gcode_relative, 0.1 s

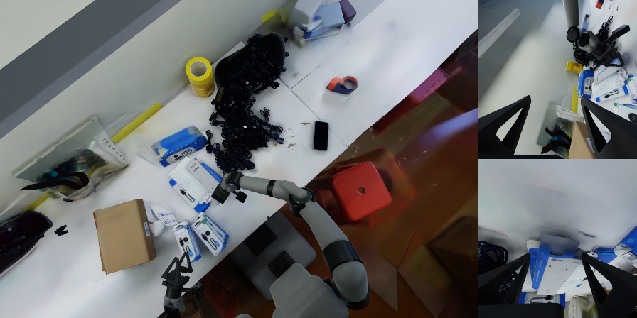R 480 -41 27, 14 21 -97, -33 93 15, 89. L 369 232 298, 61 -79 6, -12 -17 -98, 84. Camera 392 -71 1295, 11 -10 -99, -66 -75 0

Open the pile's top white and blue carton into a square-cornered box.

T1 G91 G1 X2.9 Y-1.2 Z3.8 A-1.2 B-0.3 C-2.3 S89.8
T2 G91 G1 X0.0 Y0.0 Z0.0 A0.0 B0.0 C0.0 S84.1
